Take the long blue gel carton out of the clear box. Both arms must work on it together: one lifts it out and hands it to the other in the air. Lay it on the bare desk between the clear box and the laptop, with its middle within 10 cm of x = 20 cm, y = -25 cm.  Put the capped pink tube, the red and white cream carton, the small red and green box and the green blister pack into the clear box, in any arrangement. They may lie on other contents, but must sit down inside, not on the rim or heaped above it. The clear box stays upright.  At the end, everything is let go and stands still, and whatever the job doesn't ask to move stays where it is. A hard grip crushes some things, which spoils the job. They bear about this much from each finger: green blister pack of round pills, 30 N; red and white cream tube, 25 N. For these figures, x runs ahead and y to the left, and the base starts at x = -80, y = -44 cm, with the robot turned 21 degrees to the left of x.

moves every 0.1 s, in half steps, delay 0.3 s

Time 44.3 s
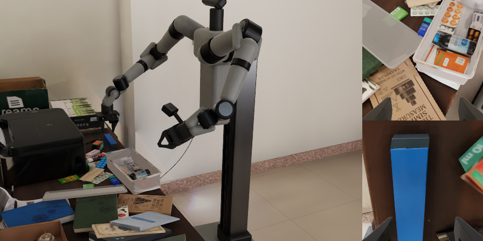C520 R412695734498600498410498457045e472608792 L484650595434558548559500581049e556559615

R494492485489534496500
R495494477486534497500
R493490477484532497500
R494490481484532497500
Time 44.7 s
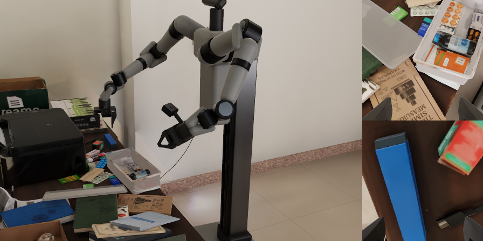C520 R409689733499600492402497479059e472607792 L484650595434558548559500581049e556559615

R494490481486532497500
R496494480489530496500
R502496482491520497500
R501496485492516497500
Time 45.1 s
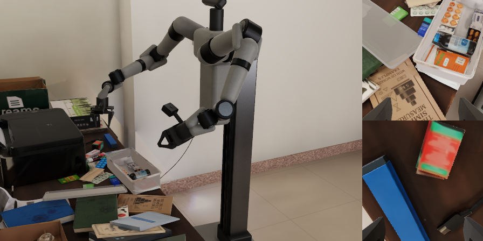C520 R405687730496599483400496503059e472611791 L484650595434558548559500581049e556559615

R499496489492518497500
R496494486491520497500
R502496488492514497500
R505498487494510498500
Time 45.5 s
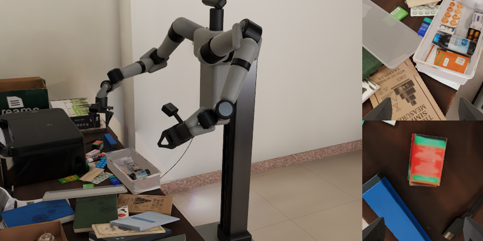C520 R404686728494597478402498518059e473615789 L484650595434558548559500581049e556559615

R504498489494512498500
R503496491495508496500
R504498493
R506500496
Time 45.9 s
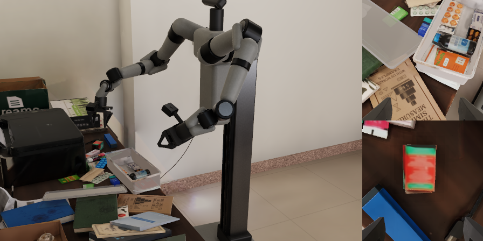C520 R402685727491597475404499529059e473617787 L484650595434558548559500581049e556559615

R508500496
R507500498
R505498498
R504498499
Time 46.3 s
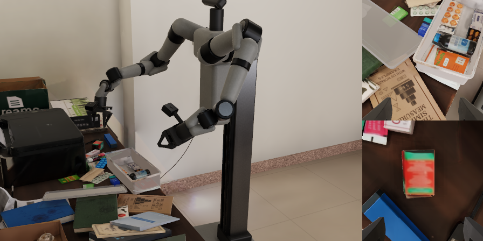C520 R402685726491596474405499531059e473618787 L484650595434558548559500581049e556559615

hold
hold
hold
R499518491
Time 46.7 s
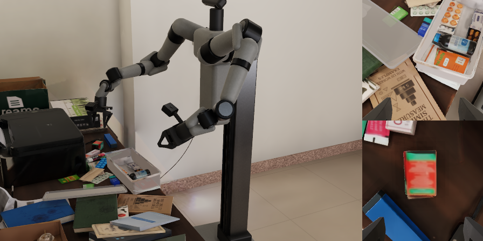C520 R402685726491596474405500531059e473618787 L484650595434558548559500581049e556559615

R498538480
R497556472
R497566467
R497560472
R497556478
R493554483
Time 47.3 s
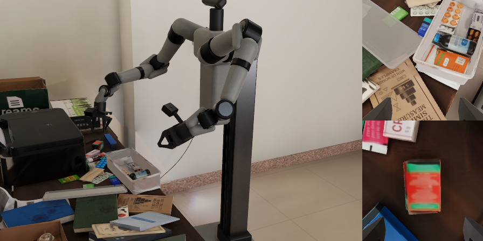C520 R402692722493596473405502531059e473622782 L484650595434558548559500581049e556559615

R498544489
R499532491
R495514496501498504495
R494502498501500504495
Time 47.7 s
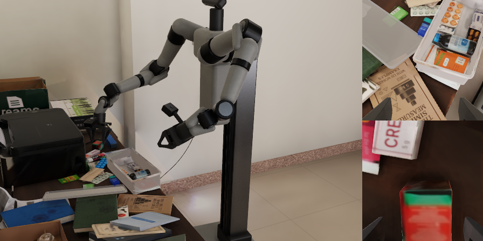C520 R402704719493596473405502531059e473626775 L484650595434558548559500581049e556559615

R494498500501500504491
R495498502501500503491
R495498502501500503491
R496498501501500503491
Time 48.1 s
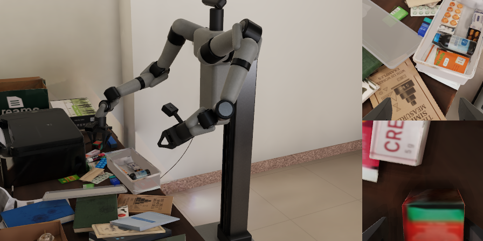C520 R402707718493596473405502531053e474628773 L484650595434558548559500581049e556559615

R496498501501500503491
R498498499499500502491
R500500500500500500491
R500500500500500500491
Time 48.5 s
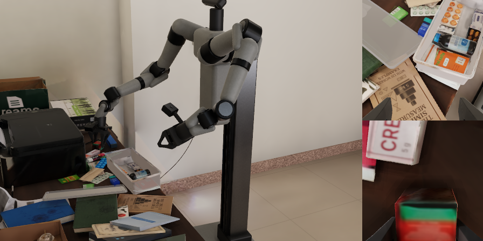C520 R402707718493596474405501531041e474628773 L484650595434558548559500581049e556559615

R500498500500500500491
R501498498500498500495
R500500500500500500495
R498478499500500500495
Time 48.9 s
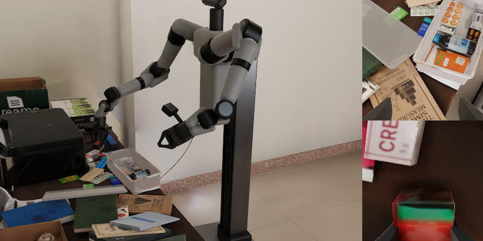C520 R402707718492596474405501531031e474628773 L484650595434558548559500581049e556559615

R500458500500500500505
R502422501
R499396502
R512406477500490500500
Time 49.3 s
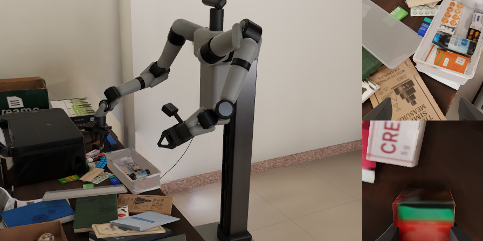C520 R402706718492596474405500531031e473627774 L484650595434558548559500581049e556559615

R528434455500484500500
R548470440499480497500
R551492439499480496500
R546496440501480498500
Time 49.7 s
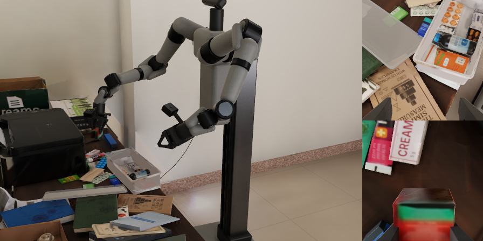C520 R402688715490596474404498528031e471621779 L484650595434558548559500581049e556559615

R527492459501488498500
R523486457498488499500
R531490452500484500500
R544494439501480498500
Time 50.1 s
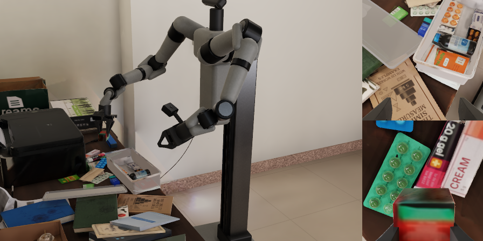C520 R413688703496596473401500514031e470620776 L484650595434558548559500581049e556559615

R533492452499486497500
R523488457500488500500
R531492454500484500500
R545494437501480498500
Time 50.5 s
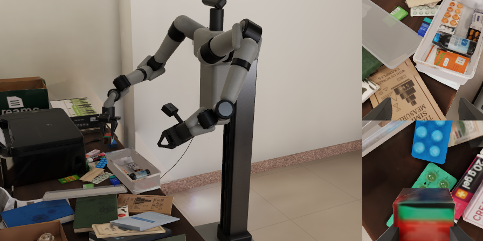C520 R420687693499596472400500504031e469620772 L484650595434558548559500581049e556559615

R530494455499486497500
R524492460500486500500
R528494455502484501500
R545494437501480498500
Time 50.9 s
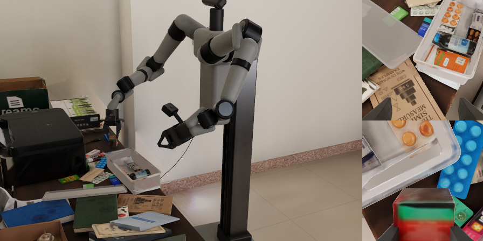C520 R426687683502596472400500493031e468620767 L484650595434558548559500581049e556559615

R531492452499486497500
R525492458500486500500
R530496455502484501500
R544496439501480498500
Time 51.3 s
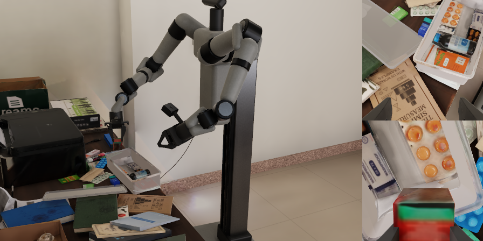C520 R432687675505596473401500484031e467619762 L484650595434558548559500581049e556559615

R533490452499484497500
R525492458500486500500
R531496454502484501500
R546496440501480498500
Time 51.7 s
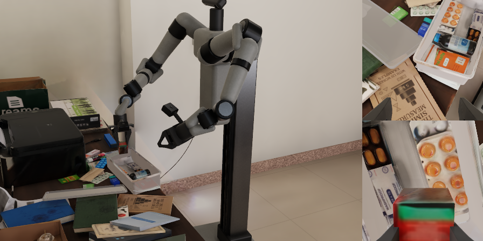C520 R438686666508596474404500473031e466619755 L484650595434558548559500581049e556559615

R535490453499484497500
R524492462500486500500
R522500465502488501500
R529500464503486499500
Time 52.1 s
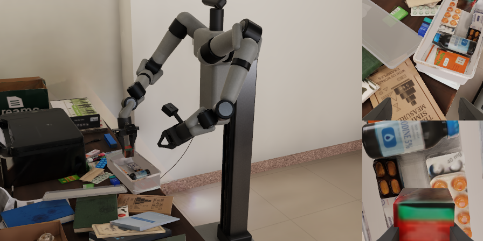C520 R445686656511596474407500463031e466618747 L484650595434558548559500581049e556559615

R530492462499486497500
R520494473500490500500
R512498485
R510498489503496499500
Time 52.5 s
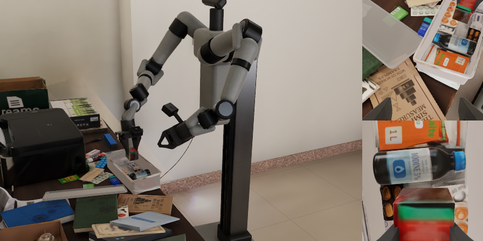C520 R451685647513596475411500454031e467617740 L484650595434558548559500581049e556559615

R510496489503494499500
R510498489503494499500
R510498489500494500500
R508498488
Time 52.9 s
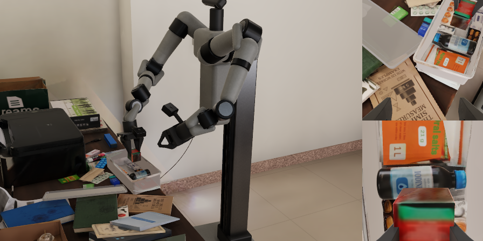C520 R453685644513596475413500451031e468617737 L484650595434558548559500581049e556559615

R510498491503496499500
R509498493
R505498498
hold
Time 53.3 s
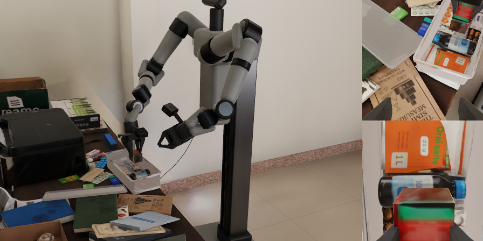C520 R455685641514596475414499448031e468616735 L484650595434558548559500581049e556559615

R499500504
hold
hold
hold
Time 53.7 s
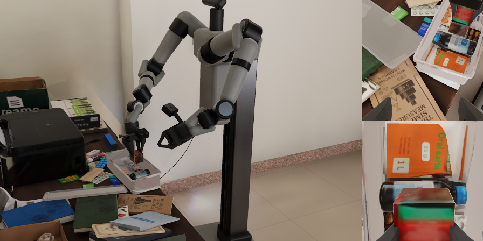C520 R456685640515596476415500448031e469616733 L484650595434558548559500581049e556559615

hold
hold
R509508486
R518516472
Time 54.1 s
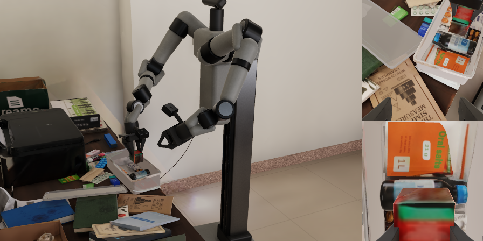C520 R456685640515596476415500447031e469616733 L484650595434558548559500581049e556559615

R531524454
R541532442
R535530447
R526532460
R515540474
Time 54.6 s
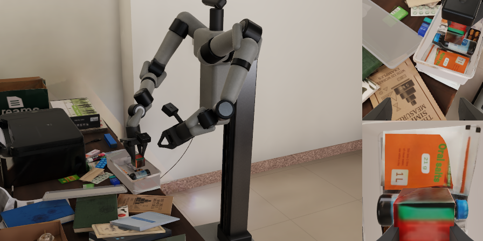C520 R458689635515596478415501447031e472616727 L484650595434558548559500581049e556559615

R508550488
R504550495
R503538497
R505524493
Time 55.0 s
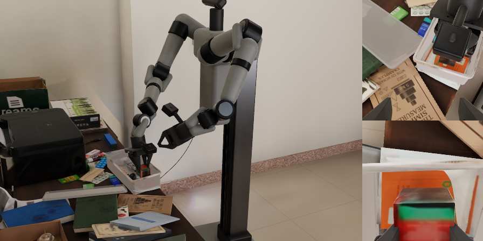C520 R463696628515596478416501446030e477617719 L484650595434558548559500581049e556559615

R503508491496500501516
R502502494497500501516
R501500498497502501511
hold
